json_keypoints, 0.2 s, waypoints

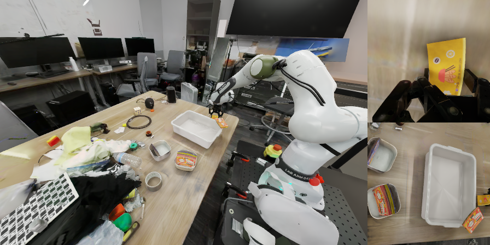R 467 -510 8, 0 -1 -100, -99 -10 0, 58. Camera 276 507 657, 37 -72 -59, -87 -48 3
{"arm": {"points": [467.6, -509.1, 128.1, 505.8, -506.4, 8.0, 428.7, -514.1, 8.3]}}

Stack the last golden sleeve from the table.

{"arm": {"points": [463.7, -504.8, 136.8, 496.2, -501.8, 16.8, 431.1, -507.1, 16.8]}}
